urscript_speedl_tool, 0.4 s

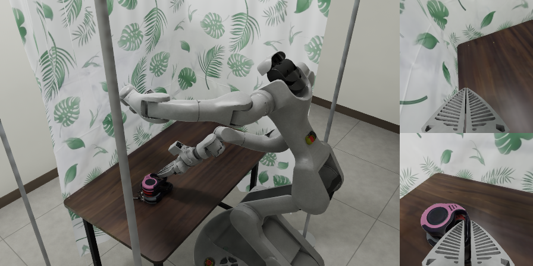R -184 1189 1395, -72 66 21, 26 -2 96, 11. L -243 1058 1678, 20 76 61, 72 31 -62, 0. Camera 1283, 0 56 83, 100 0 0

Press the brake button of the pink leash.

speedl(in_tool([0.000, -0.002, 0.002, 0.00, 0.00, 0.00]), a=5) # right
rq_move(196) # right
speedl(in_tool([0.000, 0.000, 0.000, 0.00, 0.00, 0.00]), a=5) # left
rq_move(255) # left
